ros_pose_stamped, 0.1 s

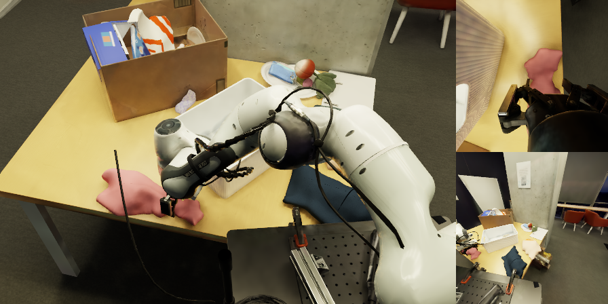R 507 473 33, -2 1 -100, -90 44 2, 85. Camera -291 347 1153, 67 -3 -74, -4 -100 0
pose: {position: {x: 0.5071, y: 0.4733, z: 0.0332}, orientation: {x: 0.529, y: -0.848, z: -0.007, w: 0.006}}
gripper: {position: 0.0850}

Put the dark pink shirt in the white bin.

pose: {position: {x: 0.5112, y: 0.4769, z: 0.0075}, orientation: {x: 0.529, y: -0.849, z: -0.005, w: 0.001}}
gripper: {position: 0.0851}
